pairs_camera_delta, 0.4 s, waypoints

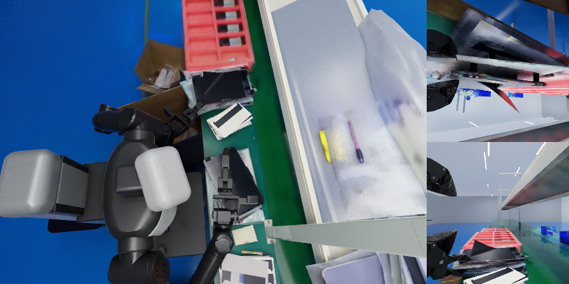R 49 40 957, 3 -93 37, 0 37 93, 54. L -48 -217 1316, 63 -61 47, 14 -51 -85, 30. Camera 1214, 0 -36 -93

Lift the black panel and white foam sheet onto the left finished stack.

R: position x=+0 y=+0 z=+0 rotation rx=+0.2 ry=+0.2 rz=-0.3 grip=+1 | L: position x=-34 y=+37 z=-23 rotation rx=+0.3 ry=+0.5 rz=+0.2 grip=+2
